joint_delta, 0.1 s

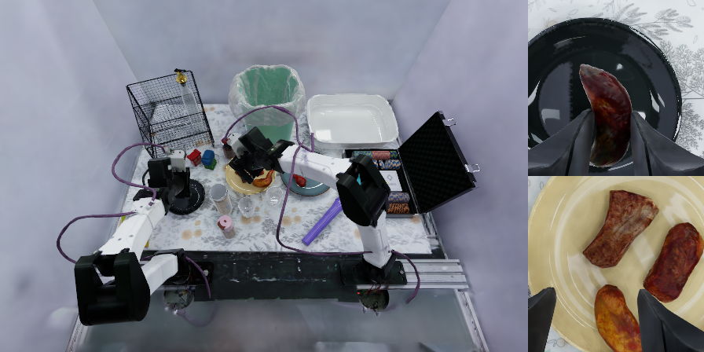R joints 49 119 93 -24 -5 -7, 335 99 95, 35 53 -77, 85 -53 2, 53. L joints 4 63 32 -16 3 5, 282 321 83, 68 1 -73, -2 -100 -2, 22. Camera -119 25 848, 50 1 -87, 0 -100 -2

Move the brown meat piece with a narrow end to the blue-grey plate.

R515510502541600637501 L500500500500500500495
